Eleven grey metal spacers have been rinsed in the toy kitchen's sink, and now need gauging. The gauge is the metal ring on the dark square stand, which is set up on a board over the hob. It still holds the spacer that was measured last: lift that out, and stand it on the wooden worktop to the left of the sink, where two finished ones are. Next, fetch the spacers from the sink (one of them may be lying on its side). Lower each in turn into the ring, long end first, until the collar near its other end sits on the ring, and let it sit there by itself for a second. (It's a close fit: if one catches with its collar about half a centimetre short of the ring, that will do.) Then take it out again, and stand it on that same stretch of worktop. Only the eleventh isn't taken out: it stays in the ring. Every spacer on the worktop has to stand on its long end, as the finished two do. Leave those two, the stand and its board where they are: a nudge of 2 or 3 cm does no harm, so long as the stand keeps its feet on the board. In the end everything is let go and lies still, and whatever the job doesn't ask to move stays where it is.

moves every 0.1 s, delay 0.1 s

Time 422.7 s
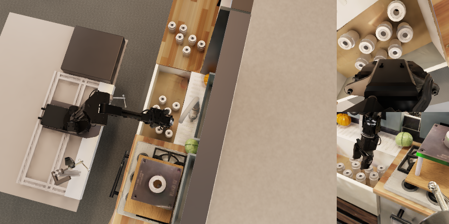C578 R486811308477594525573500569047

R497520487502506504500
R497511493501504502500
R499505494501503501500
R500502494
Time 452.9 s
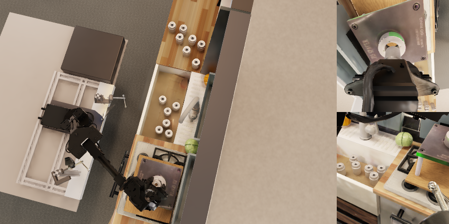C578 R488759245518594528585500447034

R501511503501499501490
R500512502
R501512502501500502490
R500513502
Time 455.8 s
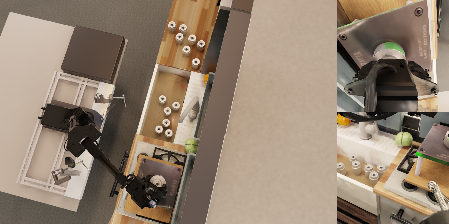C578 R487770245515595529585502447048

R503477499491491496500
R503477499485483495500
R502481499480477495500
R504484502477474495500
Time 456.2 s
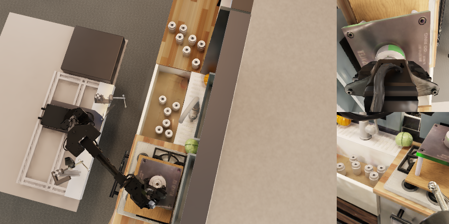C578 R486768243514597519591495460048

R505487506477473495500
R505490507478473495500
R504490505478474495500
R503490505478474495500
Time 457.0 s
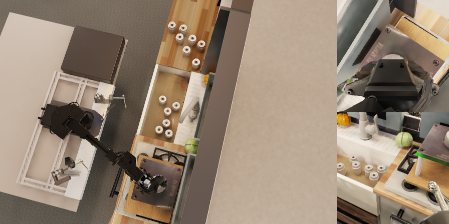C578 R487765241531591472588484544048

R502495504479475495500
R502498503480477495500
R501502503481478495500
R501507503489486497500
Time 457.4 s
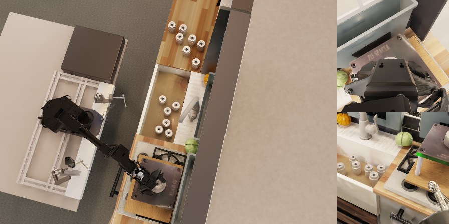C578 R488766242545581462569495572048

R500511502496495499500
R501505500
hold
R501496500
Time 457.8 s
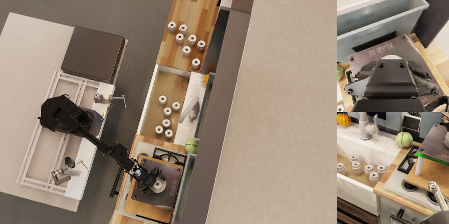C578 R488769242550577461563499578048

R501496500
R501498500
R501498500
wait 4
R500499500500499500460
R500499500500499500460
R500500500500500500465
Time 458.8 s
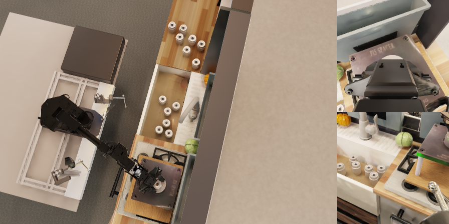C578 R489769243551577461561499579035

R500500500500500500467
R500500500500500500467
R500500500500500500467
R501487500499501499490
R502475499498501497490
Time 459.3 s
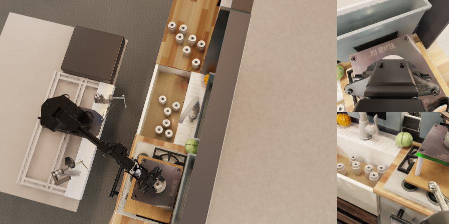C578 R489769243551577461561499579034

R502472501
R501468500
R501466503498499498490
R501466506497498498490
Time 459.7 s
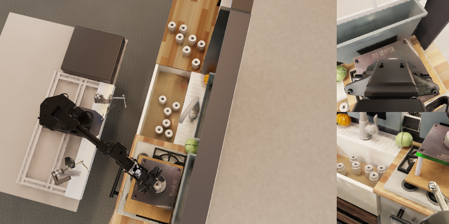C578 R488763243549578462562499579034

R503474526497496498490
R505481546498493497490
R508492566499488497490
R509502575499486498490
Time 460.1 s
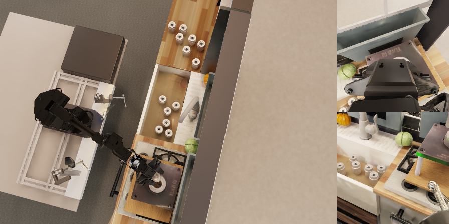C578 R489756255552577464558500582034

R508507577499484498490
R509509578499482498490
R508508578499482497490
R507510578499481498490
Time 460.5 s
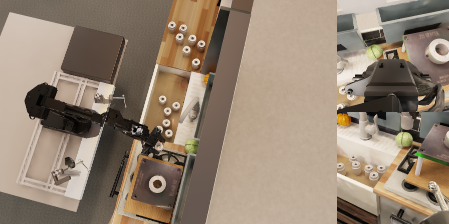C578 R491762279556578472545500589034

R506511579499479498490
R505511578500479498490
R504512579500479498490
R504514578500479499490
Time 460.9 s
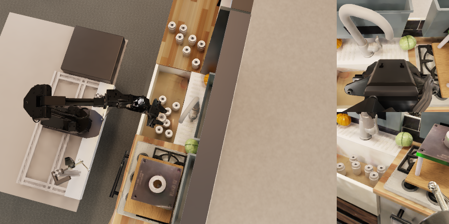C578 R494767309563576486522500598034

R503517579500479500490
R503517578500479500490
R504514579500479499490
R503513579500480499490
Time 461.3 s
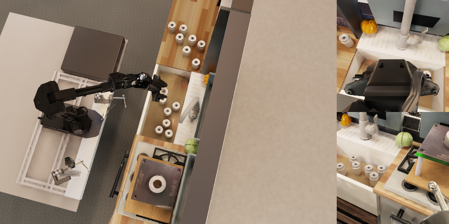C578 R495774332564577500500500600034

R501514579500480499490
R501514578500481499490
R500515577500482499490
R499515576500483500490
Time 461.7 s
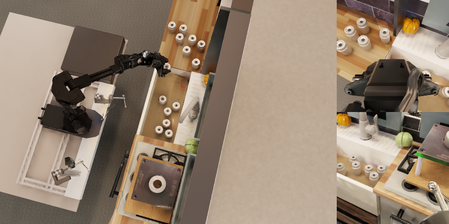C578 R498781362562577515476501597034

R499516574501485500490
R498517570500487500490
R497519564500488500490
R497520560501489499490
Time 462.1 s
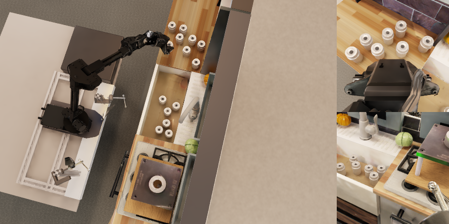C578 R500787384559577525462500592034

R497521544501492499490
R496523530500494499490
R497520516500497500490
R498516509
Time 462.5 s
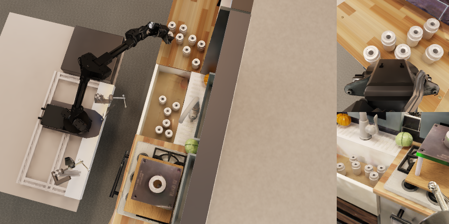C578 R500797398556577529454500589034

R497506507
R497498506
R497497505
R496497506
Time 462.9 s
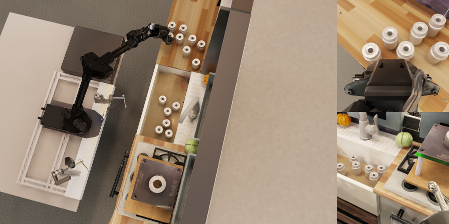C578 R501800398557577529454500589034

R496497506
R497497505
R497497505
R498498503
R499498502
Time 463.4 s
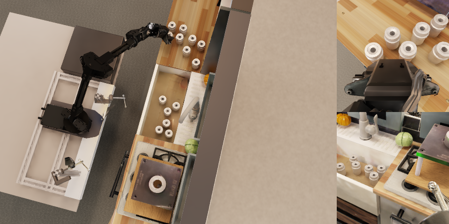C578 R500800399557577530453500588034

R500498501
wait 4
R501499500499500500515
R501499500499500500515
R500498501500500500513
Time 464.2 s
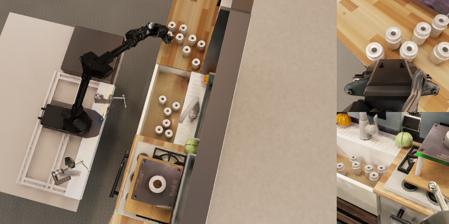C578 R500799400557576531453500588040

R499503498
R499505498
R499504499
R499503499
R499494498
R499484498499501501500
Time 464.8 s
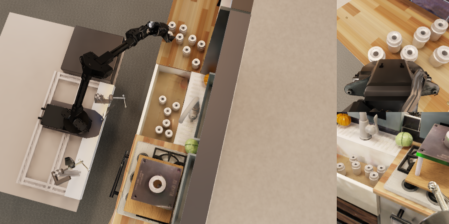C578 R500798400558576531453499588047

R500478489500504501500
R502476480501506499500
R501488464501510499500
R500504449499513500500
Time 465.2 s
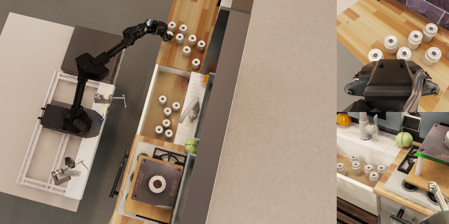C578 R498791395559576527458500591047

R499514439498517500500
R503515431498521500500
R503517428498523500500
R503518427499525500500
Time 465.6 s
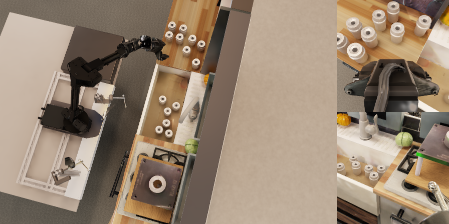C578 R495798372564576509482503598047

R501518428498524500500
R501518427498524500500
R500522431498521501500
R499525434498518502500
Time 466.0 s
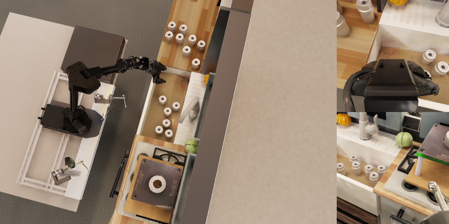C578 R494806348564576490511504599047

R499526448498514502500
R500528459498512501500
R501525477499507501500
R500521487499504502500
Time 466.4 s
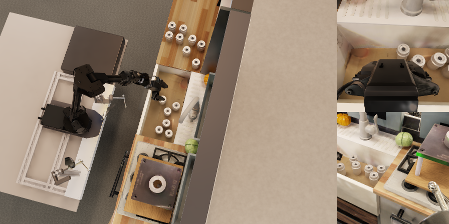C578 R494814336563575481523505597047

R501511491499503501500
R501505492
R502502493
R502502492
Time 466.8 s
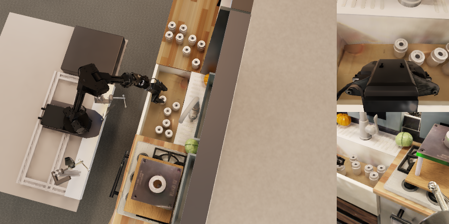C578 R493816335563576480524506597047

R502502492
R502502493
R502501493
R501501495
R501500498
hold
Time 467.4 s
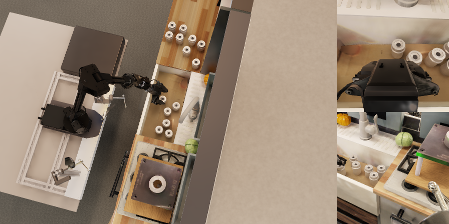C578 R494816334562576479525506597047

hold
R499507498
R499513496501501500500
R499516497
R498515500
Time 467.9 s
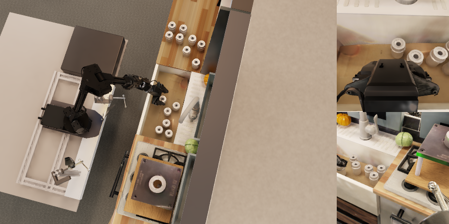C578 R494819333563575479526505596047

R499508501
R499503501
hold
hold
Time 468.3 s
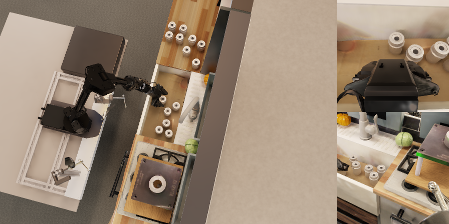C578 R493822332561576479527505596047

R500500501500499500460
R500500501500499500460
R500500502500500500466
R500500501500500500467
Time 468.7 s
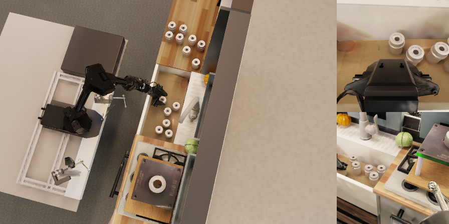C578 R493822333562576479526506596034

R499500500500499500467
R500500501500500500467
R501488501
R502476501502501500490
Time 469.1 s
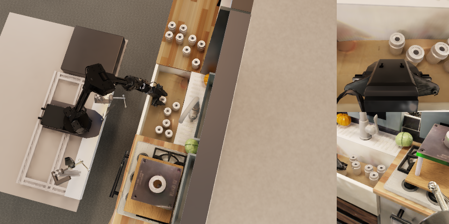C578 R493822332561576478527506596034

R503464500502501499490
R505454500502501497490
R503447487502503496490
R502443474502505496490
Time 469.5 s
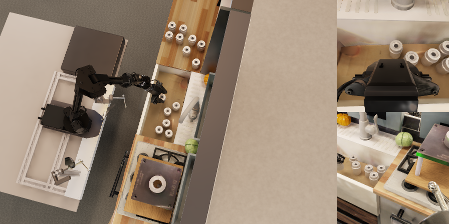C578 R493809332559578479527506596034

R502442459502507496490
R502443451502508496490
R500446445502509496490
R500449443502510496490
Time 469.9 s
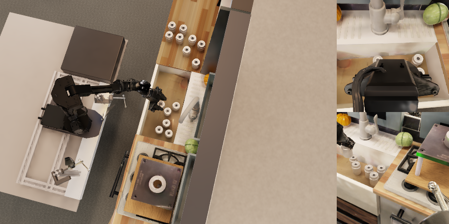C578 R492792318558578476532506595034

R499451440501511496490
R498453439501511495490
R500453438502511494490
R500453437501511494490
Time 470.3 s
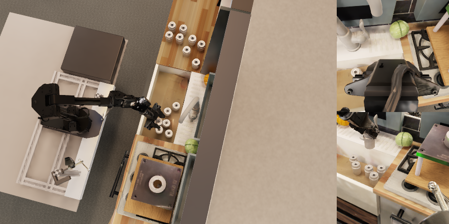C578 R490776295555578471542505591034

R499456434500512494490
R498459432500511494490
R497462431500510494490
R496464429499511495490
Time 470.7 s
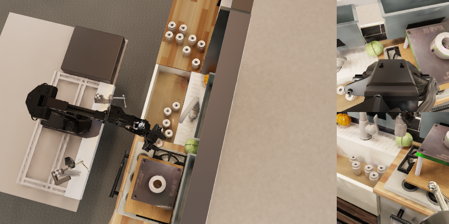C578 R490764275554577467550502587034

R495472430499510496490
R495480433499509497490
R495490444499508498490
R495497455499506498490
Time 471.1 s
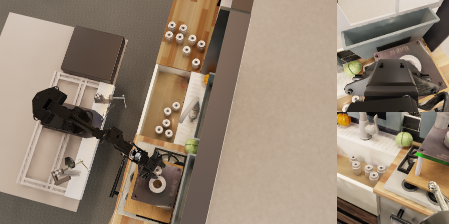C578 R489756249552576461559501581034

R496505473500503498490
R498507486499503498490
R500501494498502498490
R500498497
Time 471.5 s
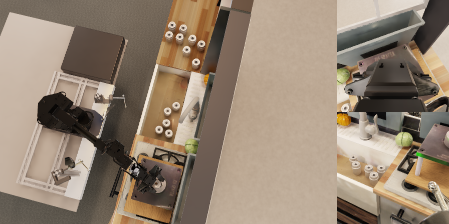C578 R489759243552576460561500579034

R500496498
R500495498
R500495498
R499495498
R499496498
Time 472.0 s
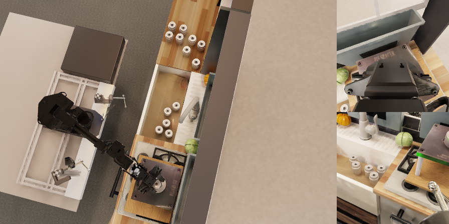C578 R489759243552576460561500579034

R500497499
R499498499
R499498499
hold
R500498500
R500498500
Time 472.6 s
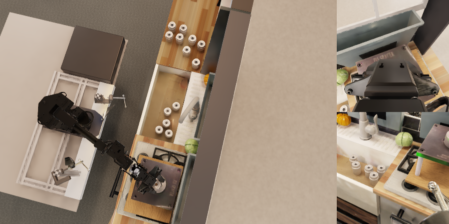C578 R489759243552575459561500579034

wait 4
R501504502500499500490
R502508504
R500511503501499501490
R500512503502499502490
R500513503502499502490
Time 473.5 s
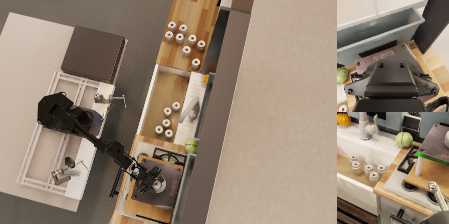C578 R488761243552575460561500579034

R500516503503499503490
R499517503503500503490
R499520503503500503490
R499524504503500503490
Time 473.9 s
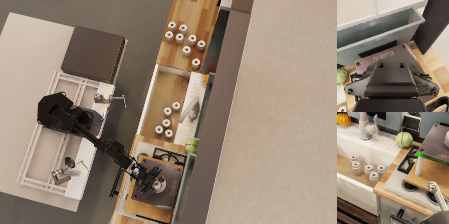C578 R489761243553574459561500579034

R498527504503500503490
R497528504504500505490
R497526504503499505490
R497519504502499504490
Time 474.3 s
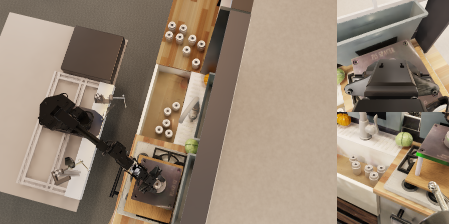C578 R489767243553574458561500579034

R497515504503499504490
R497513504503499504490
R497513504503499504490
R497512504503500504490
R497513504503500504490
R497511504503499504490
R498510504502499503490
R498508503502500503490
R498507502502500503490
R498507502
R498506502
R499505502
R499504502
R499503501
R499504501
R499504501
R499503501
R499503501
R499504501
R499503501
R499504501
R499503501
R499503501501500501517
R499504501501500501517
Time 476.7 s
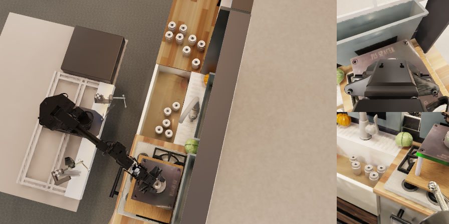C578 R489767243554573458561500579034

R499504501501500501515
R502497497
R502498497
R502498496
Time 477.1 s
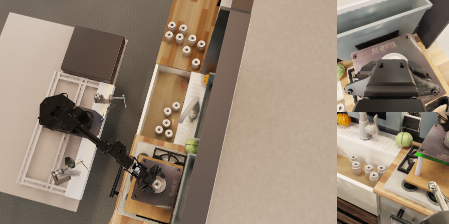C578 R488769244552576461561500579049

R502498496
R504493496
R505489495499500497500
R505491496
R505492496500500498500
R504492496
R503491496
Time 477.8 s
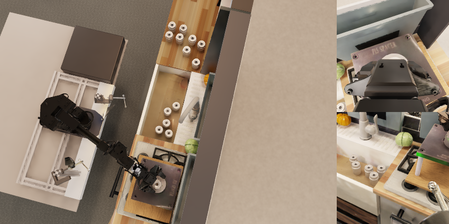C578 R489769244551577462560500580049

R503492497
R503492496
R503493497
R502494498
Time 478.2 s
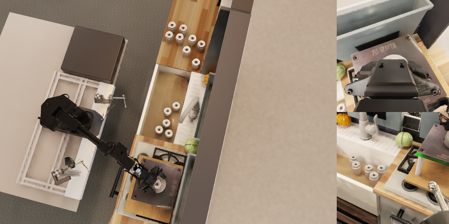C578 R489769244551577462561499579049

R501495499
R500496499
R500497499
R500497500
R500498500
R500498500
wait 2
R500499500500500500460
R500499500500500500460
R500499499500500500464
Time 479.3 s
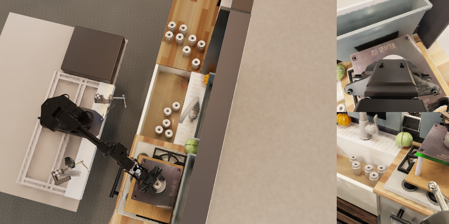C578 R489769243551577462561498579034

R501499501500500500467
R501499501500500500467
R501499501500500500467
R501488501499500498490
R501477500498500497490
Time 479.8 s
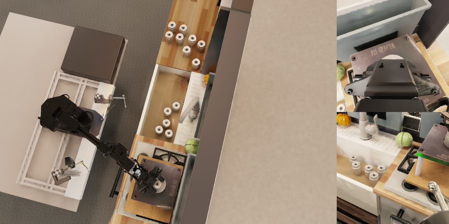C578 R489769243551577462561498579034

R502473500498500498490
R502469501498500497490
R502467504497499497490
R502466507497498497490
